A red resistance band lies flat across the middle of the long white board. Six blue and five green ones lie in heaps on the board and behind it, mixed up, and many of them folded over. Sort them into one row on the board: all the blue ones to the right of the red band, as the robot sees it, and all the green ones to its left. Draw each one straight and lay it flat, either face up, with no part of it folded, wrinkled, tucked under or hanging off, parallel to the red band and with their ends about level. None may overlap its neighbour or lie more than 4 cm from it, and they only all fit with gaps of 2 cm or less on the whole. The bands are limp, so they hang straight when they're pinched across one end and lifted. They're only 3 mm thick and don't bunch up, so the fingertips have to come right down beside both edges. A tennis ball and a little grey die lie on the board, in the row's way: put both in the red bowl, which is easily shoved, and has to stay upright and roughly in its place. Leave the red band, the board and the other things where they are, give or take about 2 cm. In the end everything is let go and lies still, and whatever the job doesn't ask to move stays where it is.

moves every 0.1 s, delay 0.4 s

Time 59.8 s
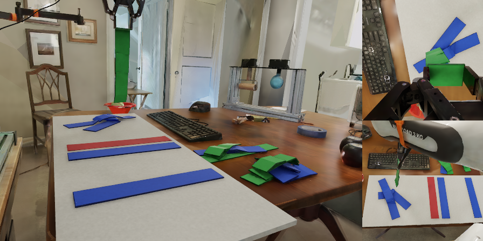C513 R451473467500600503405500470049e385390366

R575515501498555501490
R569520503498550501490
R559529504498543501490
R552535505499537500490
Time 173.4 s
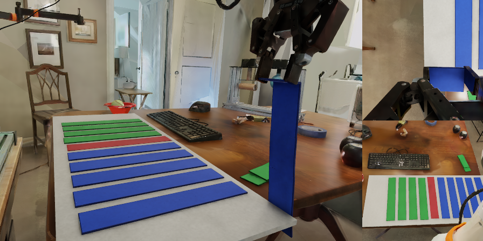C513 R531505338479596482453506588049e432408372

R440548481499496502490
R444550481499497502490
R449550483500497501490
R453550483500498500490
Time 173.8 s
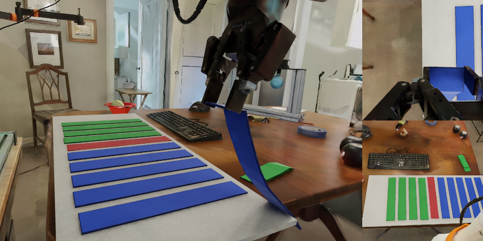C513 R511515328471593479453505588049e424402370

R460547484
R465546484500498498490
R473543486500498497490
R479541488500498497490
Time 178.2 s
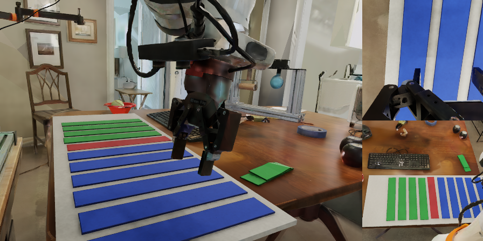C513 R507541345486598488442502582071e425403372

R559516551505495495500
R551523542504496496500
R537535528503497497500
R527544517502498498500
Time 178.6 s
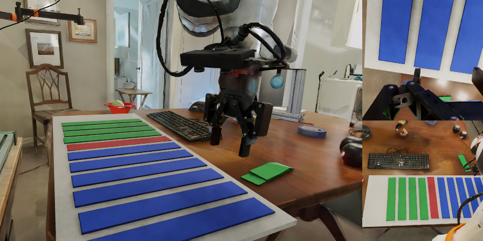C513 R527541366494600495438501578071e432408377

R517548508
R511547503
R508538501
R507529501
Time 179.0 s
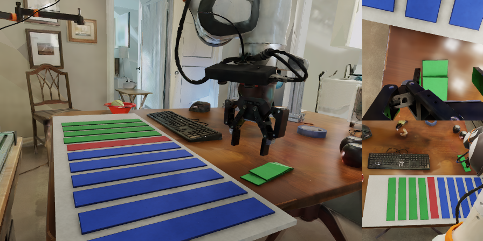C513 R540546379499600499435500576071e440416380

R506518501
R506510501
R505505501
R504502501
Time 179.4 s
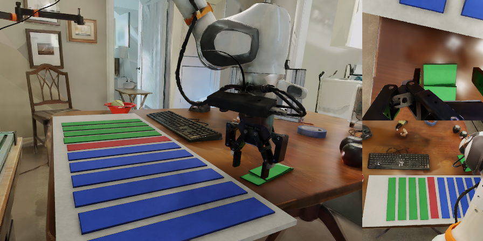C513 R542559380500600499434501575071e446424382

R503502501
R503502502
R502502501
R502502500
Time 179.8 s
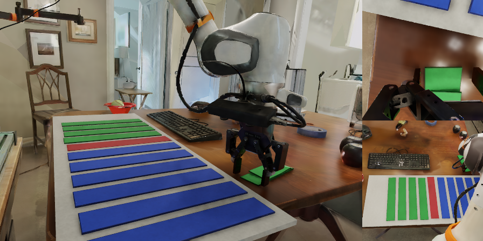C513 R543563380500600498434501575071e448426382

hold
hold
hold
hold
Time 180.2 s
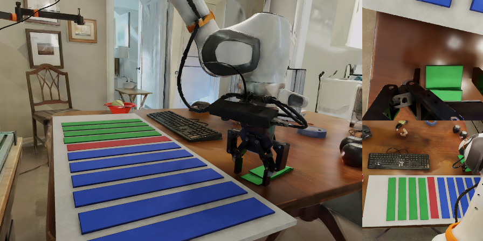C513 R543563380500600500434500575071e448427381

hold
hold
R499500500500500501465
R499500500500500501465
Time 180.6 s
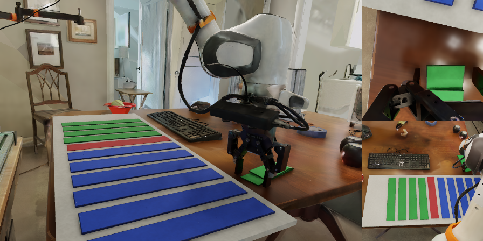C513 R544563380500600500434500575071e449427381

R498499500500500501468
R497499500500500501477
R496501499500500501486
R496501499500500501487
R496501499500500501487
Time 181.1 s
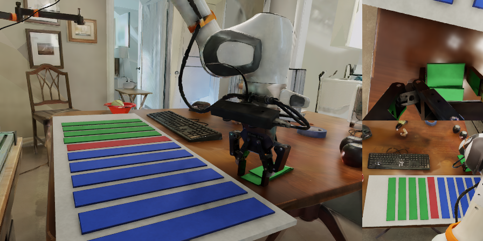C513 R544562381500600500434500575054e449427381

R496501499
R496501499
R496501499
R496501499
R496501499
R496498499
R496495499
R496486500
R497476501
R498460503
R501446505
R502429507
R502419509
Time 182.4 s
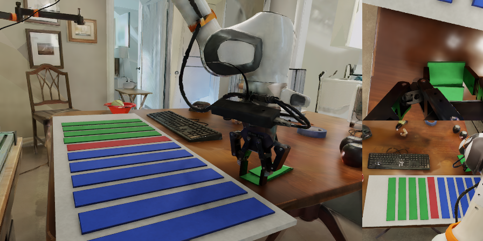C513 R544562381500600500434500575049e448426381

R502408510
R502401511497502499490
R503397511496502499490
R503395511496503499490
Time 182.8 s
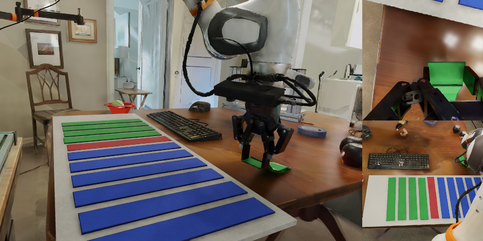C513 R545550382499600502434498575049e444421380

R502398512496503499490
R502401512496503499490
R498411518495503499490
R495419523495504499490
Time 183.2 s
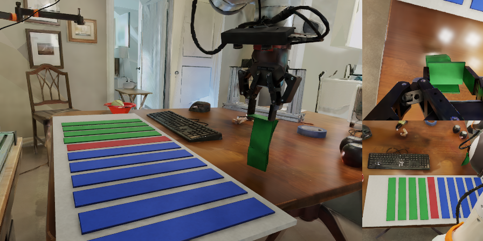C513 R546523387499600504433497574049e436412380

R489432532495505499490
R484441539495505499490
R476454547495505499490
R470463554496506499490
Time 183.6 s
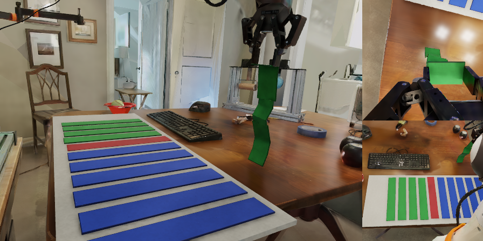C513 R546495393499600504433496575049e429406380

R462474562496506499490
R456483567496506499490
R450491571496507498490
R446495572496507498490
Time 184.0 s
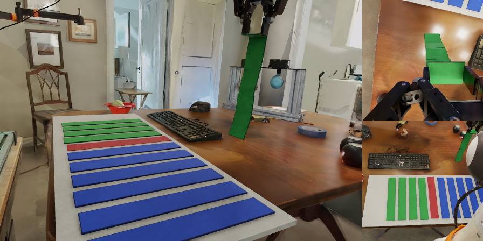C513 R541479407498600503435496576049e424403383

R446496572496507497490
R448496571497507496490
R450496571497507496490
R453497571498507495490
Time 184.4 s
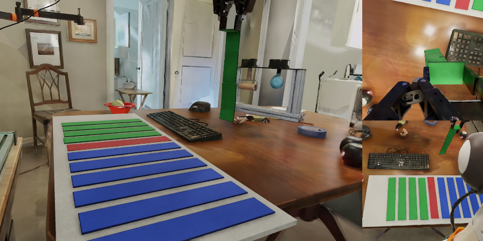C513 R529475431497600503437496578049e418400387

R455497572498507495490
R456498573498507494490
R457498575498508494490
R460499577498508494490
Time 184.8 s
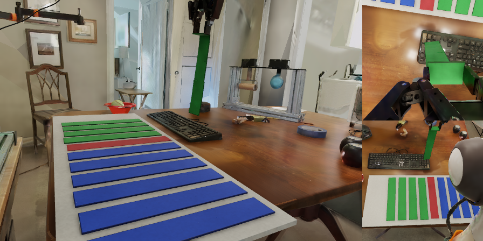C513 R511476456495600502440496580049e413399391

R464501577499507495490
R468503577499507495490
R474509571499507495490
R477515565499507495490
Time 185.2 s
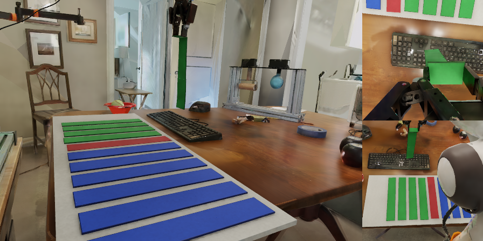C513 R494476479495600501444497583049e409399397

R481522555499506495490
R484527548499506495490
R485531535500505495490
R484532525500505495490
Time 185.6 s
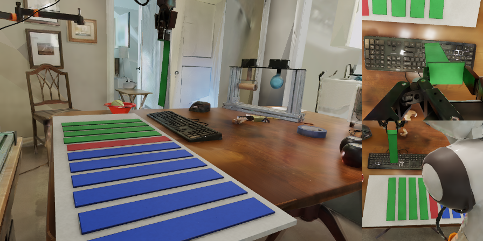C513 R479478501496600500447497585049e409402405

R481533510500504495490
R477533498500504495490
R469529486499503496490
R462525477499503497490
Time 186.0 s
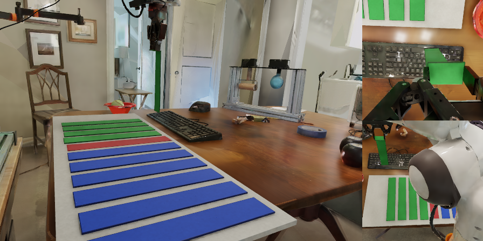C513 R470488514495600500449498586049e410406412

R452519469498503499490
R445513465498503500490
R438511462498503502490
R435512460498503503490
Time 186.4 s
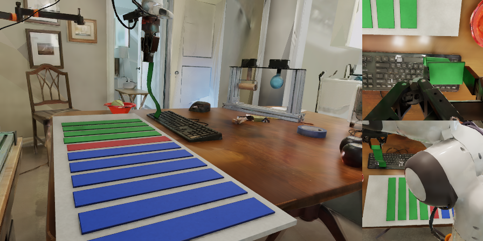C513 R462500515494600498450498586049e408406413

R434518459498503505490
R435523460498503505490
R437531461498504505490
R439536463498504505490
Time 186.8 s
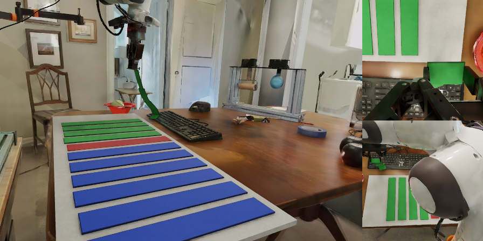C513 R446508507490599494449500586049e403402409

R442540465498504505490
R445543467498503504490
R451543471499503502490
R454544474499503501490
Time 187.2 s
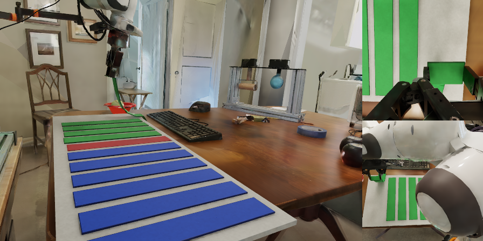C513 R426517496480597489449500586049e398398404

R460542478
R464542482500503500490
R470539486501503499490
R475536490501503498490
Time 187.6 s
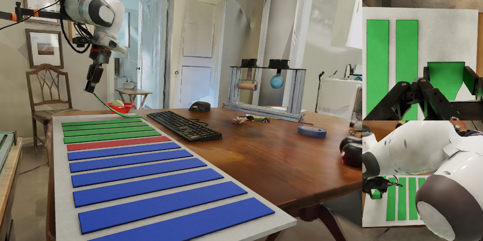C513 R409531486473595485450500586049e396398404

R481530493502503498490
R485525496502503497490
R489518499502502497490
R492513501501502497490
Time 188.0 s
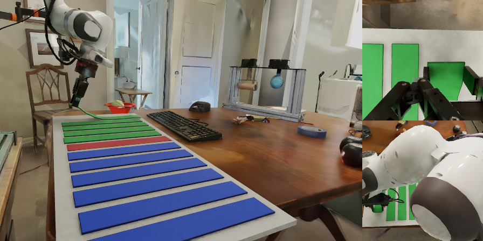C513 R398544479471594483450500586049e396399407

R494508503501502498490
R496505504501503498490
R498503505502503498490
R498501505502503497490
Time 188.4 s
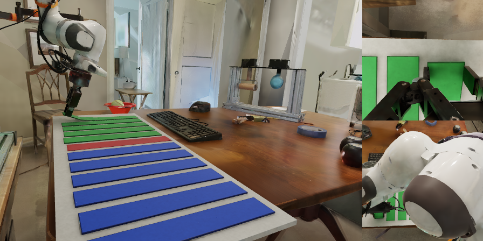C513 R394552476471594484450500586049e397401410

R499501505502502497490
R499500505502502497490
R499500505501502497490
R499500504501502498490
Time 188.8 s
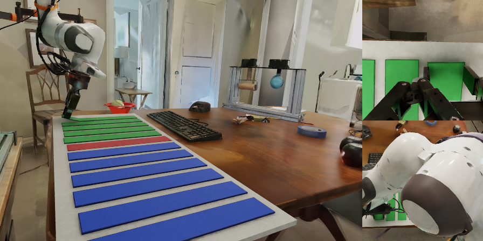C513 R393554476471594483450500587049e397402411

R500499502
hold
hold
R502499499
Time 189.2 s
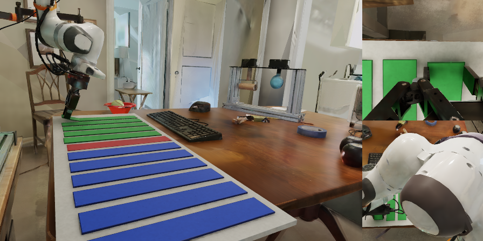C513 R393554477472595485451499587049e397402411

R502499499
R502499499
R502499499
R502499499
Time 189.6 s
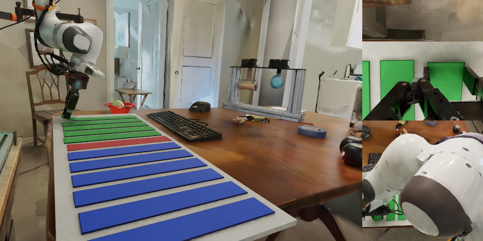C513 R392554477472595485452499588049e396402412

R501499499
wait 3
R500499499500500500514
R500499499500500500509
R500499499500500500509
hold
R500494499
R500489500
R505475498500500499500
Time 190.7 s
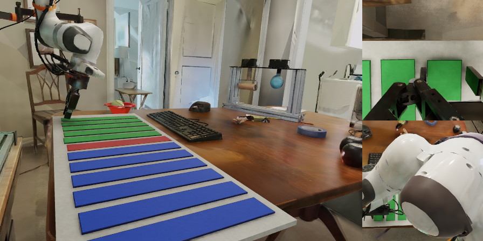C513 R393554477472595485452499588057e396401411

R509462495500500498500
R522446489501500496513
R534435483502499493513
R550429476504499490511
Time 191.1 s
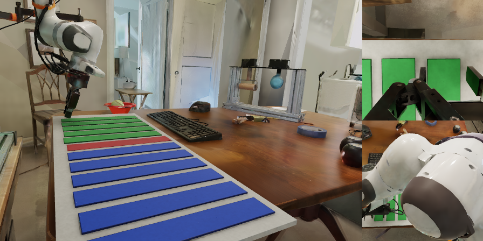C513 R393553477473595486452499588058e395400410

R560427470505500488500
R566428466505500487500
R568430464505499487500
R561438467504498488500
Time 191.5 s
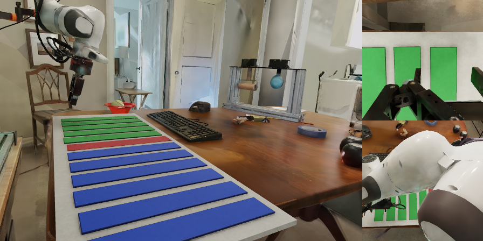C513 R400539477477597489452498588070e391395399

R554446471504498490500
R539462477502498493500
R528474482501497495500
R517488487499497497500
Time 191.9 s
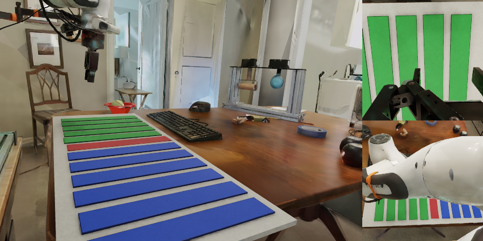C513 R420517471491600497453498588071e383390380

R510496491498497498500
R506500493497497499500
R505501494497497500500
R505501495497498500500
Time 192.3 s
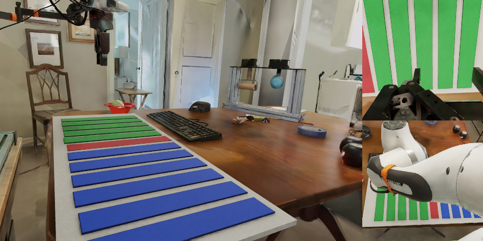C513 R431505465499600502454497589071e378390369

R506501495497498500500
R505500496498498500500
R504500499
R502499501
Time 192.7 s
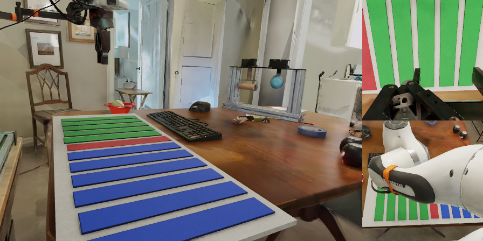C513 R432504464500600502453498588071e377390368

R501499503
R500499503
R501500503
R501501502
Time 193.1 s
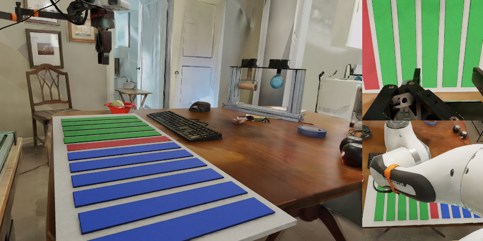C513 R433504463500600501452499588071e377390368

R501501501
R501502501
hold
hold
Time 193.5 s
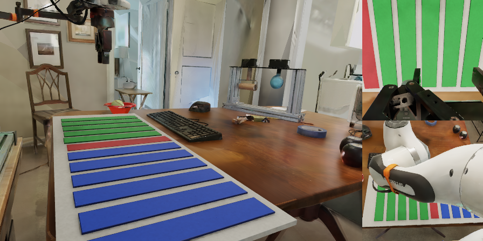C513 R433504463500600501451500587071e377390368

hold
hold
hold
hold
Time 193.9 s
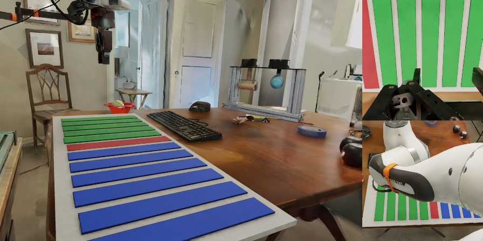C513 R433504463500600500452500587071e377390368

hold
hold
hold
hold
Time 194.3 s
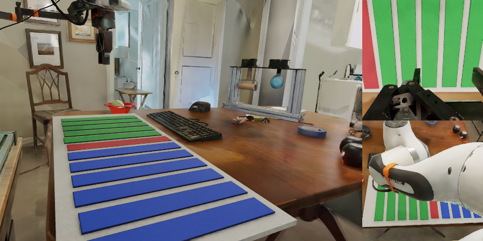C513 R433504463500600500452500587071e377390369

hold
hold
hold
hold
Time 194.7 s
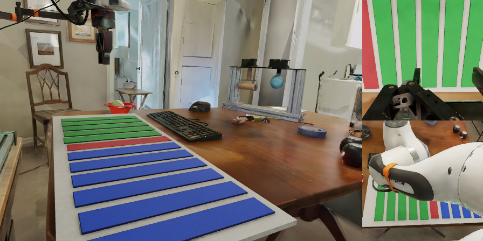C513 R433504463500600500452500587071e377390369

hold
hold
hold
hold
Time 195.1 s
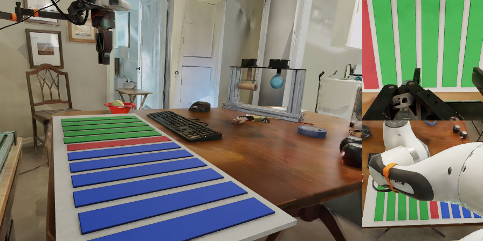C513 R433504463500600500452500587071e377390369

done
